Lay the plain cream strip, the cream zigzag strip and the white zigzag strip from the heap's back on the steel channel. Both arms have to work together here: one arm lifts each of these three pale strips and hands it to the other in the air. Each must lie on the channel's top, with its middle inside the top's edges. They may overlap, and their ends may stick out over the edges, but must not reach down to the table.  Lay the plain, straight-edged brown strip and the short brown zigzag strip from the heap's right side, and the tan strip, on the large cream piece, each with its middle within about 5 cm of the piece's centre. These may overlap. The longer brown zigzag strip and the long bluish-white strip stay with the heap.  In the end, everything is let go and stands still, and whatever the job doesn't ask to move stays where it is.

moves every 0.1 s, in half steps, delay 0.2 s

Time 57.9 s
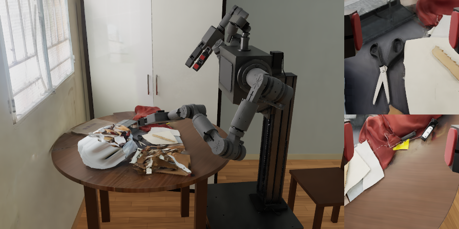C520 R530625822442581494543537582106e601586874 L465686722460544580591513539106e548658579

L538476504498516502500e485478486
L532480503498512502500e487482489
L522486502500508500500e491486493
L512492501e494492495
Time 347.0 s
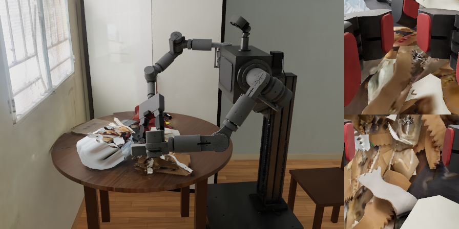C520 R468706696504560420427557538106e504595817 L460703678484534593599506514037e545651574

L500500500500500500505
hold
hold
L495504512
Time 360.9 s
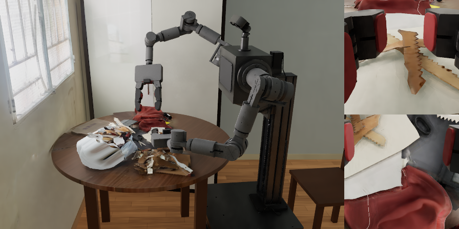C520 R458680764499584445403512519106e522563837 L480705731481519596598507518049e564672597

L500500500500500500508
hold
hold
hold
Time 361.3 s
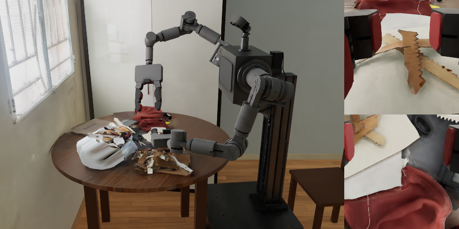C520 R458680764499584445403512519106e522563837 L480705731481519596598507518061e564672597

L500500500500500500510
L500500500500500500510
hold
hold
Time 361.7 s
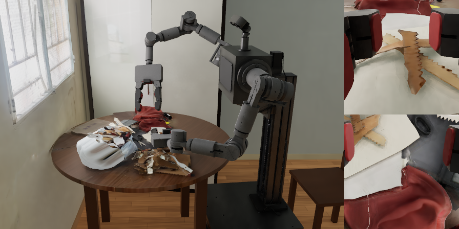C520 R458680764499584445403512519106e522563837 L480705731481519596598507518064e564672597

hold
L500500500500500500507
L500500500500500500509
L500500500500500500509
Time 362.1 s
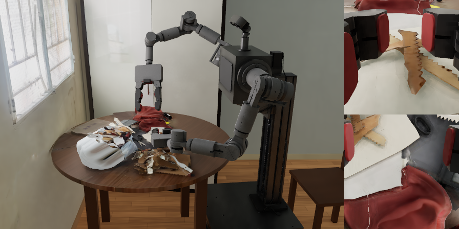C520 R458680764499584445403512519106e522563837 L480705731481519596598507518051e564672597

hold
hold
hold
L500500500500500500510
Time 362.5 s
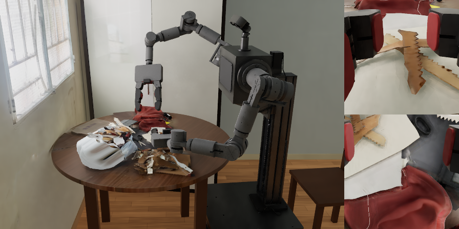C520 R458680764499584445403512519106e522563837 L480705731481519596598507518054e564672597

L500498500500500500512
L500500500500500500505
hold
hold
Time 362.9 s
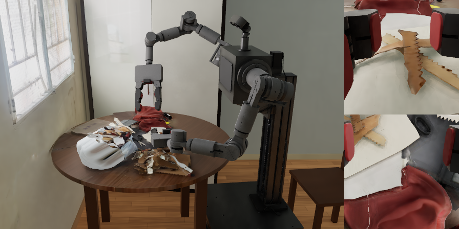C520 R458680764499584445403512519106e522563837 L480705731481519596598507518064e564672597

L500500500500500500505
L500500500500500500510
L500500500500500500511
hold
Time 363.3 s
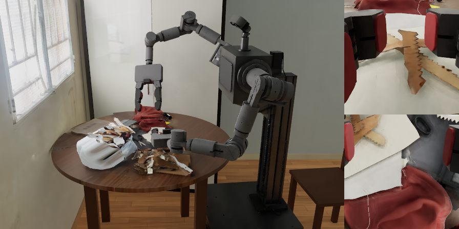C520 R458680764499584445403512519106e522563837 L480705731481519596598507518065e564672597

L500494498500500500519
L500488498500500500524
L501470486496500500521
L503456474492500497524e498494447
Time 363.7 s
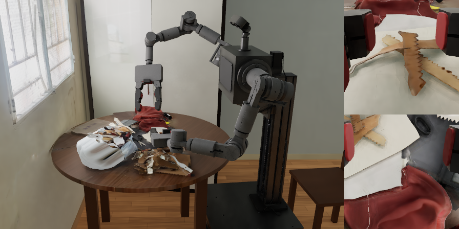C520 R458680764499584445403512519106e522563837 L480704731481518596598506518076e564672596

L506448458490500499513e493486433
L508444445488500499516
L511450431486500499500
L516454421484500498500
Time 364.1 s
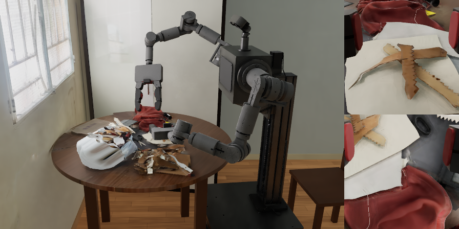C520 R458680764499584445403512519106e522563837 L482692723481525595598505518106e563670584

L519458418484500498500
L517456417484500498500
L509476453490500499500
L499496488
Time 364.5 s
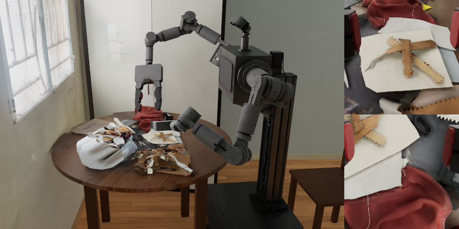C520 R458680764499584445403512519106e522563837 L486683708483534592598505517106e562665572

hold
hold
hold
hold
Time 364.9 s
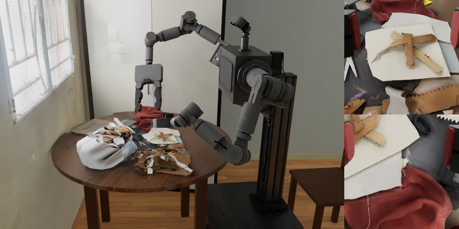C520 R458680764499584445403512519106e522563837 L485681704481537591598506517106e561662567

hold
hold
hold
hold
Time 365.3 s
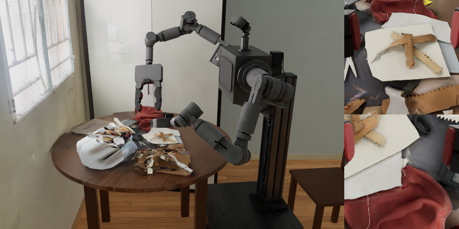C520 R458680764499584445403512519106e522563837 L485681704482537591598506517106e561662567

hold
hold
hold
hold
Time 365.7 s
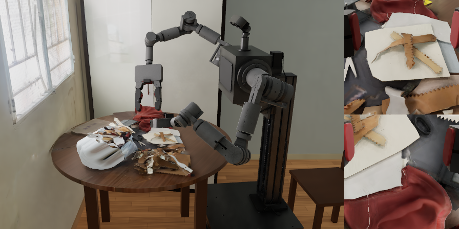C520 R458680764499584445403512519106e522563837 L485681704482537591598506517106e561662567

hold
hold
hold
hold
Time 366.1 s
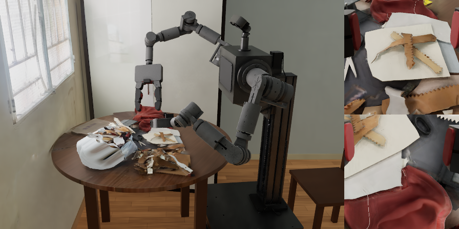C520 R458680764499584445403512519106e522563837 L485681704482537591598506517106e561662567

done
